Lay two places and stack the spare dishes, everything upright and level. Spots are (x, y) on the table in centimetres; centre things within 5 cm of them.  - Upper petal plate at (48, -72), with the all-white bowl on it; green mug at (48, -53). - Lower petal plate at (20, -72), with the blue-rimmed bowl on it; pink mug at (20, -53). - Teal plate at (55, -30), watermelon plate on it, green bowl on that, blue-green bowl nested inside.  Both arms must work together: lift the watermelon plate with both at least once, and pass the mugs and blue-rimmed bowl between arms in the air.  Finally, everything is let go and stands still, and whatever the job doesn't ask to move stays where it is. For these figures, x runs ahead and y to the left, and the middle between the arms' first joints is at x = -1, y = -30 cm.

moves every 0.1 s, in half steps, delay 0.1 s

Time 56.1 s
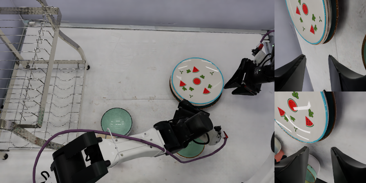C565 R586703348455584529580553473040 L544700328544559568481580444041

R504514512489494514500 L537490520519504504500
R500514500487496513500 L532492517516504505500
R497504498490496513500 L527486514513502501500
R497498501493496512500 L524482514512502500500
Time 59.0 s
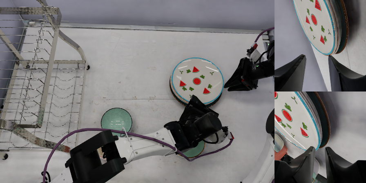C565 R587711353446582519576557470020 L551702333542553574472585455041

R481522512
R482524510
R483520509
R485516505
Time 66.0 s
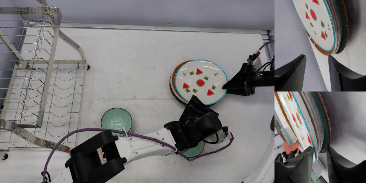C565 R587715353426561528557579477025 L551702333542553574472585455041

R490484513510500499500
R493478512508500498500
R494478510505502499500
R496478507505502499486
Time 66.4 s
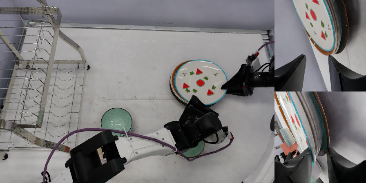C565 R586716354426560529556580479025 L551702333542553574472585455041

R496480507503502499486
R497480505504500498478
R503488502502500497487
R506492501500502496494
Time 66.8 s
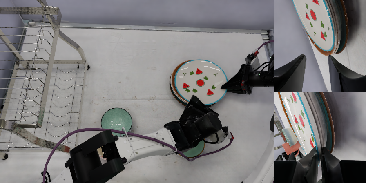C565 R584715354424558530555581480005 L551702333542553574472585455041

R509494501499502495500
R509494501499502495500
R509494501
R506486501
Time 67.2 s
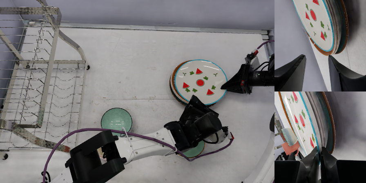C565 R584715354425558530555581481003 L551702333542553574472585455041

R506480501
R503468502500502504497
R502456501500504512497
R498450496500510519497
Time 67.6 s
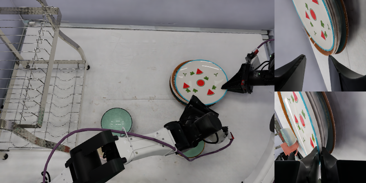C565 R585714354426560529557580480003 L551702333542553574472585455041

R495446492502518524497
R491448488502526524497
R488452488504530524497
R487454499508530521497
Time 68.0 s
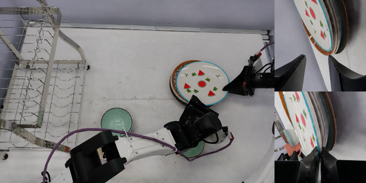C565 R585713351427560532554580474003 L551702333542553574472585455041

R486456508512524519497
R487456513515522518497
R491458518516514517497
R494460517516508517497
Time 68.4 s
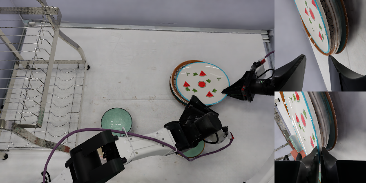C565 R584712348431560540550580466003 L551702333542553574472585455041

R496460519516504517497
R493462515514502515497
R493462512513500517497
R492464509511500516497
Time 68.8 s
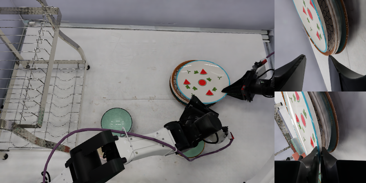C565 R584711349432560543548580465003 L551702333542553574472585455041

R491466506511498516497
R488470504510496515497
R485472502510494515497
R481474500509494512497
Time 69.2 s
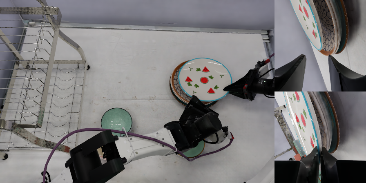C565 R585710350432558546546582466003 L551702333542553574472585455041

R484478500507494511497
R488484500505496508497
R493492500502496504497
R496500500
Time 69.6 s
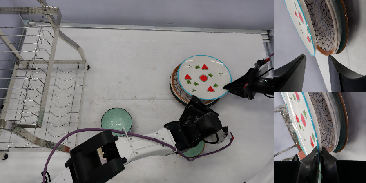C565 R584707351429553546543585469003 L551702333542553574472585455041

hold
hold
hold
L499498506497500498487
L500498512495500497487
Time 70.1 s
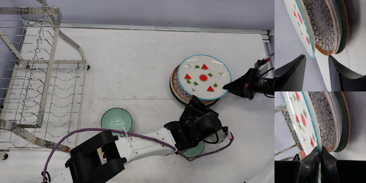C565 R583707350428552546542585469003 L552702333542553573472585455039

L504500524493502496491
R501502503 L508504537491500495500
R501504503 L509518550492498498500
R502504501 L510536557493498500500
